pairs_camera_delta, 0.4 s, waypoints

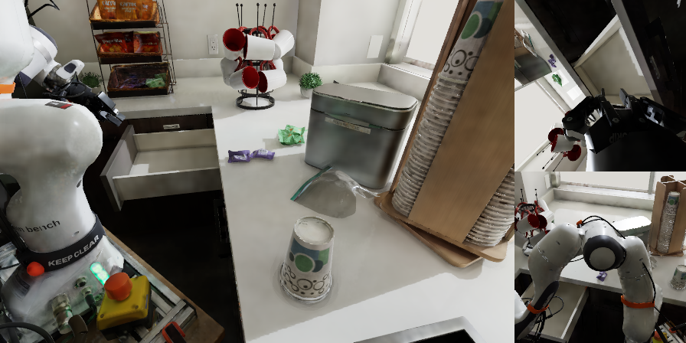R -485 -181 887, 70 53 47, -67 29 68, 40. Camera 407, 0 -83 -55

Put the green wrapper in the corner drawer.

position x=+171 y=+11 z=-28 rotation rx=+15.8 ry=+7.8 rz=+20.0 grip=+1
